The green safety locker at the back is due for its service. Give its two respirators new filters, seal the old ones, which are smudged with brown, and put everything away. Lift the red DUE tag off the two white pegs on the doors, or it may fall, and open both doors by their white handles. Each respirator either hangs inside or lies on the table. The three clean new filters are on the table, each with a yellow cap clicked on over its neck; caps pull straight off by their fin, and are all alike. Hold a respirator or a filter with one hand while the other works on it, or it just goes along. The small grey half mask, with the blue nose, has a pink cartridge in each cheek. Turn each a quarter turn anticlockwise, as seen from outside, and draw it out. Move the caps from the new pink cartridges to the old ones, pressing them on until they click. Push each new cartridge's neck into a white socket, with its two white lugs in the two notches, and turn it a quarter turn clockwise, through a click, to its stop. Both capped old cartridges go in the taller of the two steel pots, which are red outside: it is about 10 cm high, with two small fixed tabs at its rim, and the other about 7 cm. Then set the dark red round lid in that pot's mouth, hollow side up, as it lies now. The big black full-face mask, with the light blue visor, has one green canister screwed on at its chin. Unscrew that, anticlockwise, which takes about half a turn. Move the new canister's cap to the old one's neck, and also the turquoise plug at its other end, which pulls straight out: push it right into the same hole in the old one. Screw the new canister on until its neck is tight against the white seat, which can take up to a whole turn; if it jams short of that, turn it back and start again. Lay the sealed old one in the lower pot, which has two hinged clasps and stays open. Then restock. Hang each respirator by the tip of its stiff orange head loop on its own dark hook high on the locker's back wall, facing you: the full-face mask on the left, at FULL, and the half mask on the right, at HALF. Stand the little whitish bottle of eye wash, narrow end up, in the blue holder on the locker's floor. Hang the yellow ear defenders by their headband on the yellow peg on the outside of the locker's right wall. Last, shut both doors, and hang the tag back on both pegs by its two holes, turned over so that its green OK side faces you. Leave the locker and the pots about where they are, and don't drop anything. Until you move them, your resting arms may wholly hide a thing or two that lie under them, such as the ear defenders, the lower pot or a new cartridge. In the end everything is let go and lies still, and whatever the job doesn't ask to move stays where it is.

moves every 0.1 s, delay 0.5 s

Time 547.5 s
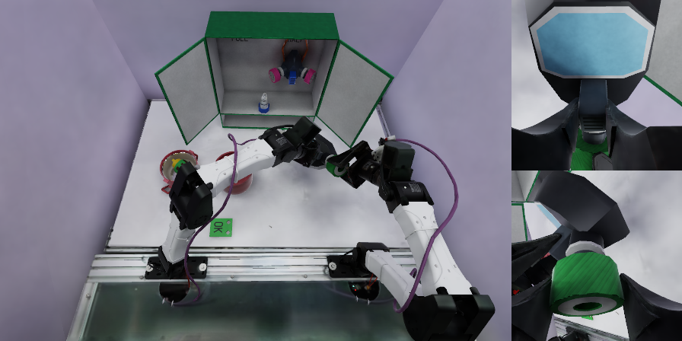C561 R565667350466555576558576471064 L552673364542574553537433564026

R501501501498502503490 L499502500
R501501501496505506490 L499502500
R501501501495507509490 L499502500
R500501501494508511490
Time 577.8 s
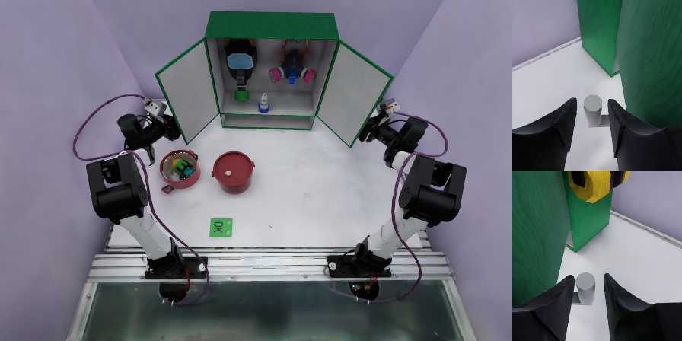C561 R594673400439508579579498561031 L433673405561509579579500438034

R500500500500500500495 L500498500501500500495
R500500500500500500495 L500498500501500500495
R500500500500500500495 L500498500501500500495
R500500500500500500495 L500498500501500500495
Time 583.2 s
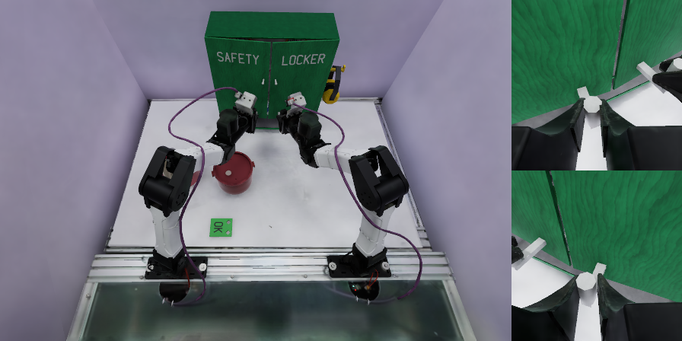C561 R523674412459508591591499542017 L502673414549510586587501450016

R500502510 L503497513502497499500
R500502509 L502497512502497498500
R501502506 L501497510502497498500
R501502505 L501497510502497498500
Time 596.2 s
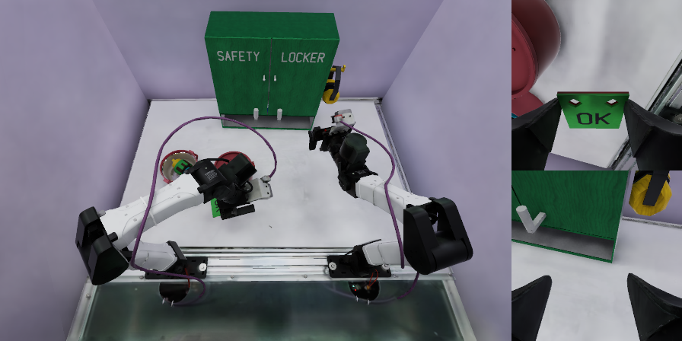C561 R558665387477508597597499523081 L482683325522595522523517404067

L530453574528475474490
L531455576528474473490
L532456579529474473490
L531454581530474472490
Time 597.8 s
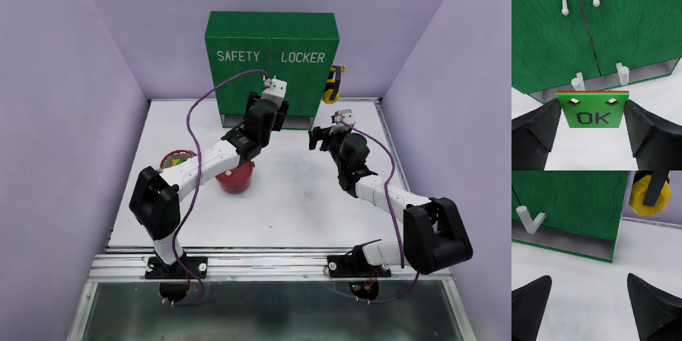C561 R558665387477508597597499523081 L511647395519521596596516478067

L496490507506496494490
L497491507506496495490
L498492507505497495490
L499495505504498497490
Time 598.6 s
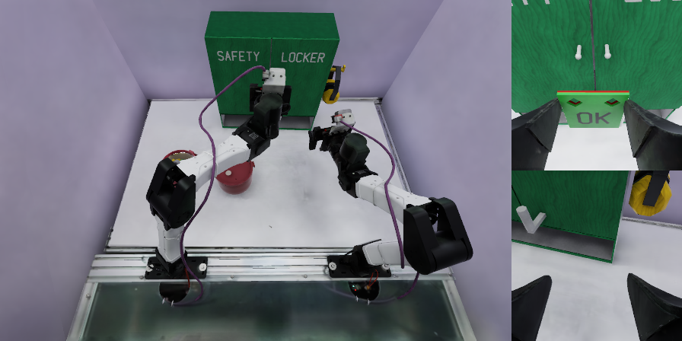C561 R558665387477508597597499523081 L513639405506503600600502494067

L501502499
L501503499
L501503499
L501503499
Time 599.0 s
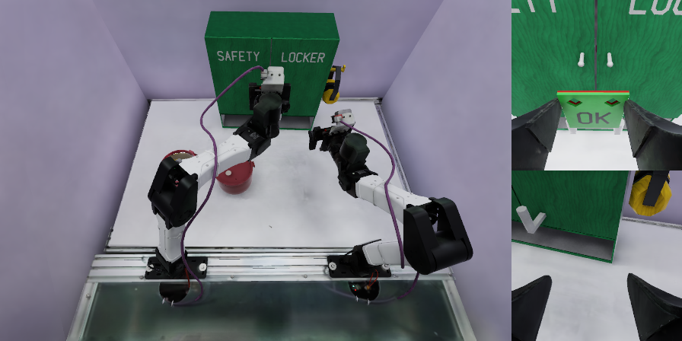C561 R558665387477508597597499523081 L512638406504499600600499496067

L501503499
L501503499
L501503499
L501503499
L500503500
L500503500
L500503500
L500503500
L500502500
L500503502
L500504503
L501505507499500501490
L502505510
L501502514
L500498516500501500490
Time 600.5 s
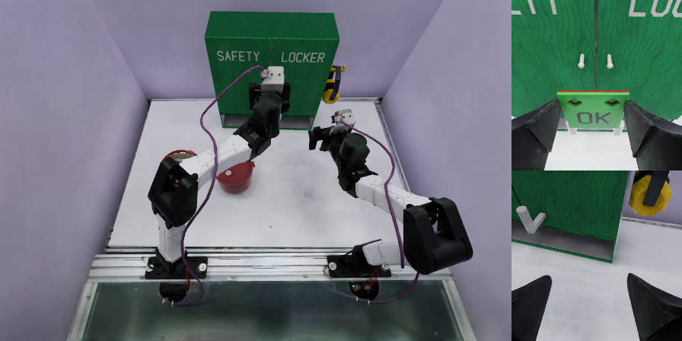C561 R558665387477508597597499523081 L512637406504499600600499496067

L499495513
L500492511
L501492509
L502493510
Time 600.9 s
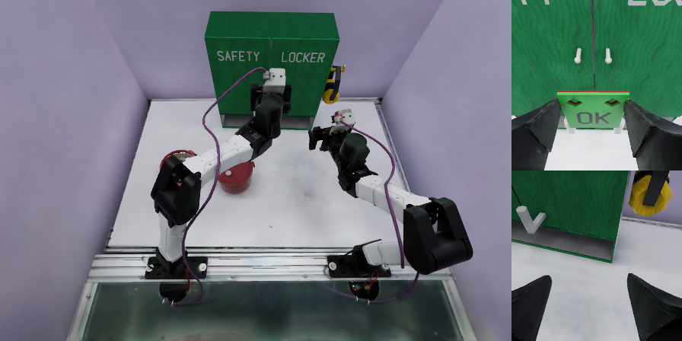C561 R558665387477508597597499523081 L513641408504501600600501496067

L502494510
L501495511
L501494509
L501494508
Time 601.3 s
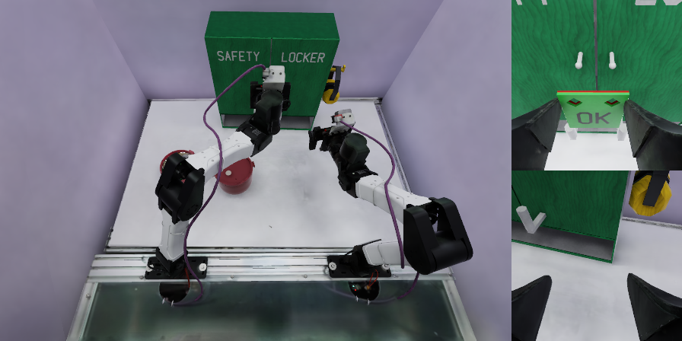C561 R558665387477508597597499523081 L512642411503501600600501497067

L501493505
L501493504
L501493502
L501493502
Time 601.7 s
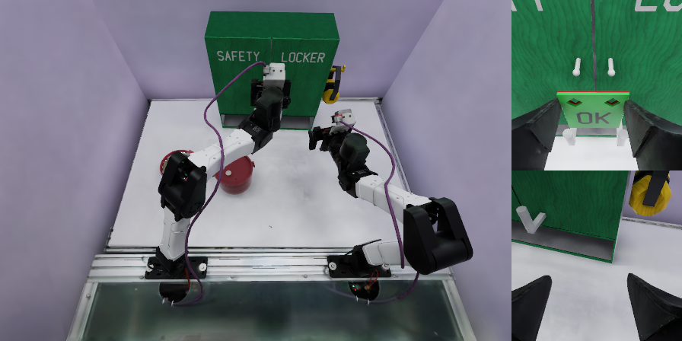C561 R558665387477508597597499523081 L513642414503501600600501497067

L501493502
L501493502
L500493502
L500496502
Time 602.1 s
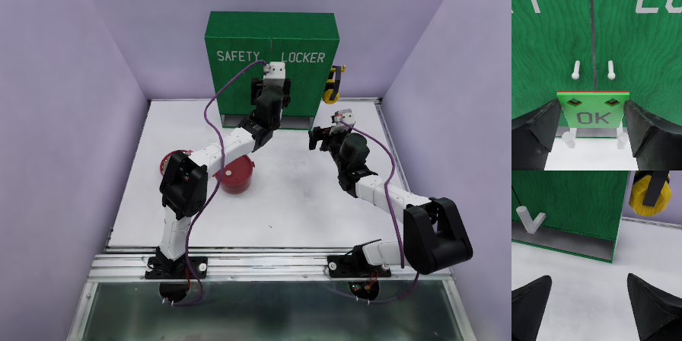C561 R558665387477508597597499523081 L513642415504502600600502496067

L500498501
hold
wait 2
L500500501
L500499502
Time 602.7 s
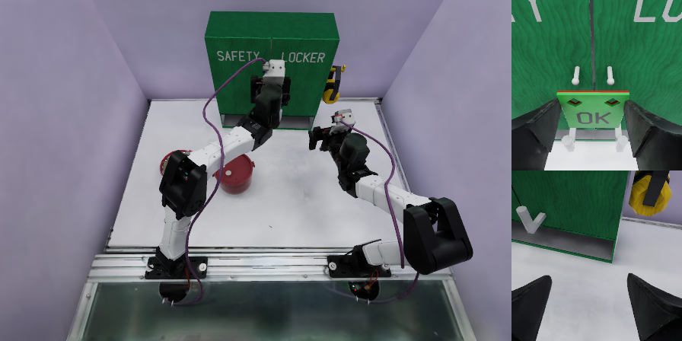C561 R558665387477508597597499523081 L513640416505501600600501495067

L500499503
L500500504
L499500504
L499500505
L499500505
L499500505
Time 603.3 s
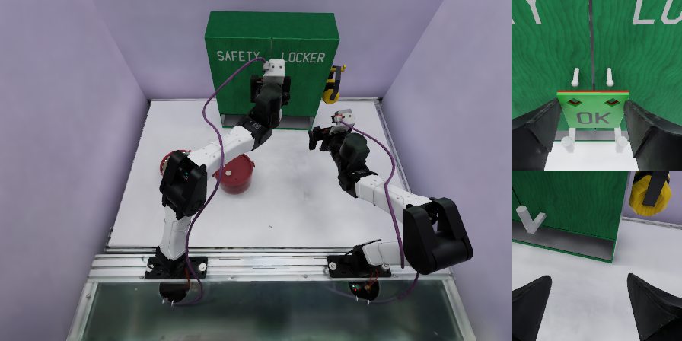C561 R558665387477508597597499523081 L513640416505500600600501495067

L499501503
hold
hold
hold
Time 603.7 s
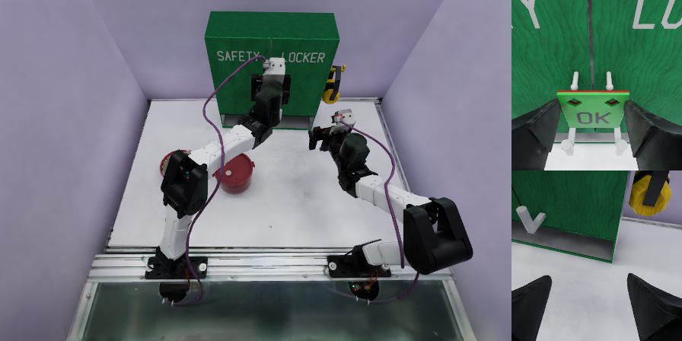C561 R558665387477508597597499523081 L513639417505500600600501495067

hold
L500500501
L500500502
L500500502
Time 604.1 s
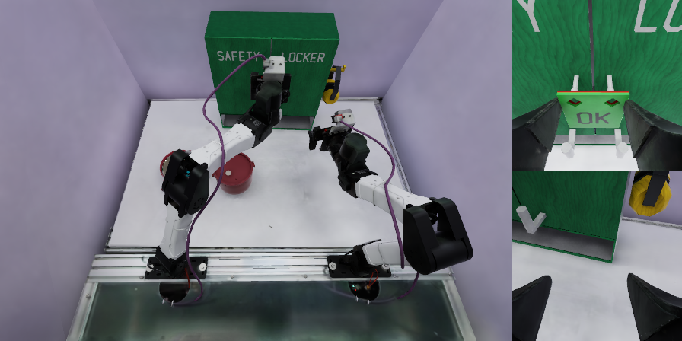C561 R558665387477508597597499523081 L513639418505501600600501495067

L500501502
hold
L500500502
hold
L500499502
hold
L500499502
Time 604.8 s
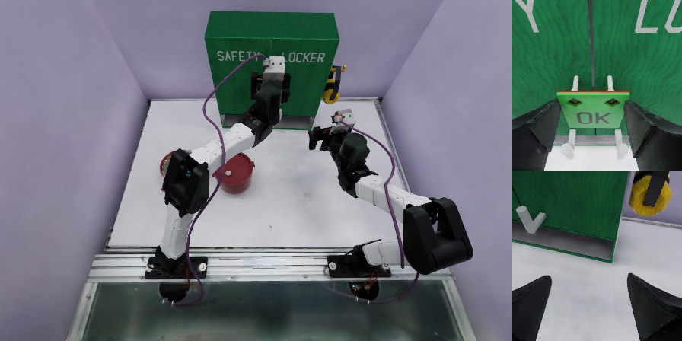C561 R558665387477508597597499523081 L513639419505501600600501495067

hold
hold
L500500501
L500500502
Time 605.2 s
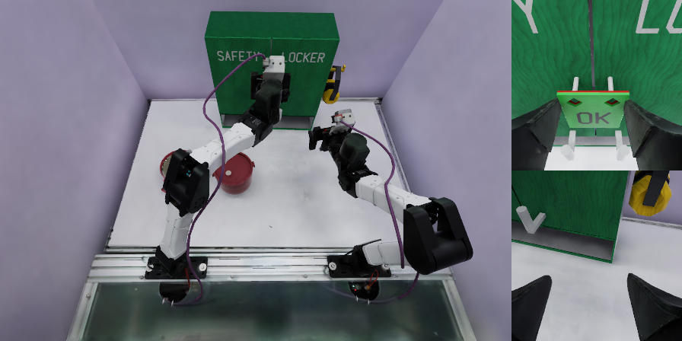C561 R558665387477508597597499523081 L513639419505501600600501495067

L500500502
L500500503
L500500502
L500499503
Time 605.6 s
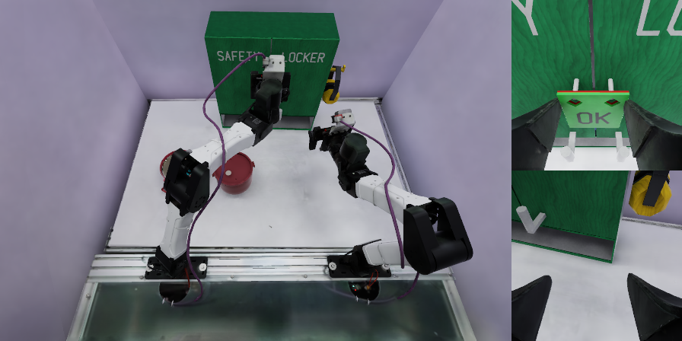C561 R558665387477508597597499523081 L513639420505501600600501495067

L500500503
L500500502
hold
hold
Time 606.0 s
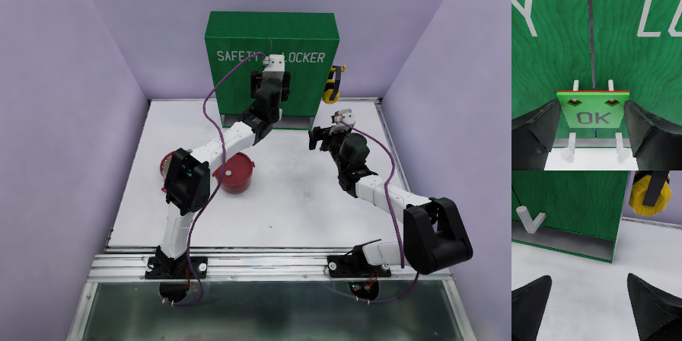C561 R558665387477508597597499523081 L513639420505501600600501495067

hold
hold
L500500501
L500500502
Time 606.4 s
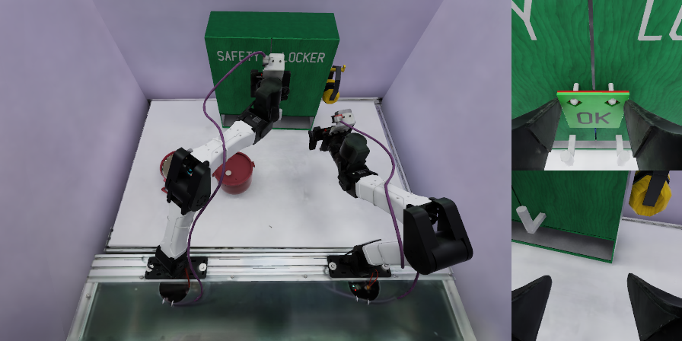C561 R558665387477508597597499523081 L513639421505501600600501495067

L500500504
L500500505
L500500505
L500500505
L500501504
L500502504
L500502502
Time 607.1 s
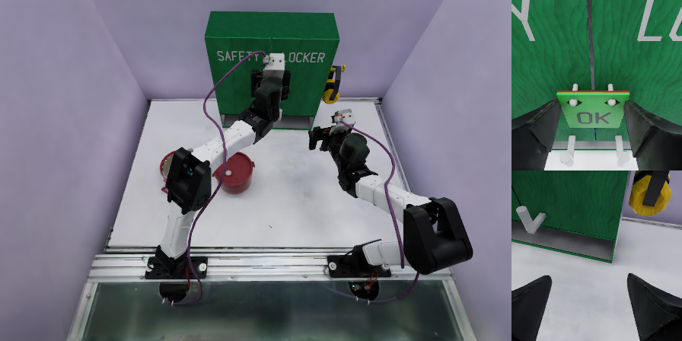C561 R558665387477508597597499523081 L513639422505501600600501495067

L500502501
hold
hold
hold
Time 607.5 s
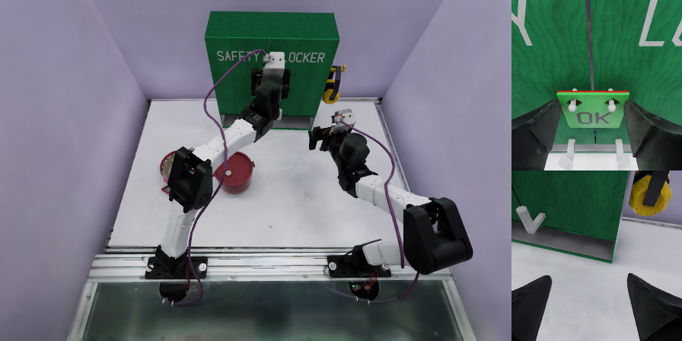C561 R558665387477508597597499523081 L513639423505501600600501495067

hold
L500500500500500499515
L500500500500500499515
L500500500500500499514
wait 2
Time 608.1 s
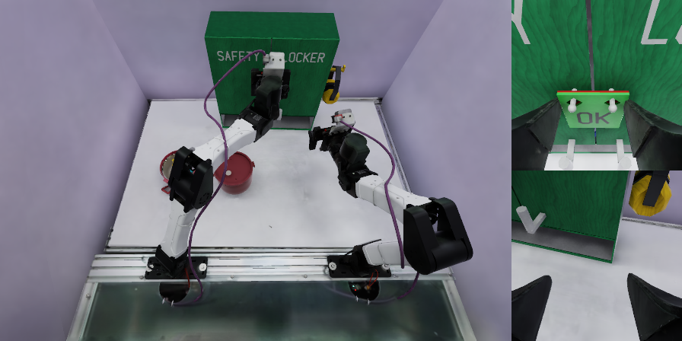C561 R558665387477508597597499523081 L513640424505501600600501495067

hold
hold
L501500496
L502500492
